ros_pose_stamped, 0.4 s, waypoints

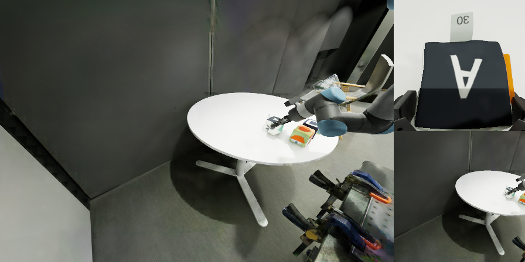R 557 -284 58, 60 -8 -79, -13 -99 0, 84. Camera 289 487 489, 68 -47 -56, -59 -80 -4
pose: {position: {x: 0.5567, y: -0.2838, z: 0.0579}, orientation: {x: 0.945, y: -0.061, z: 0.321, w: 0.022}}
gripper: {position: 0.0844}

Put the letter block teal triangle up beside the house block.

pose: {position: {x: 0.5584, y: -0.2838, z: 0.0575}, orientation: {x: 0.944, y: -0.061, z: 0.322, w: 0.024}}
gripper: {position: 0.0546}
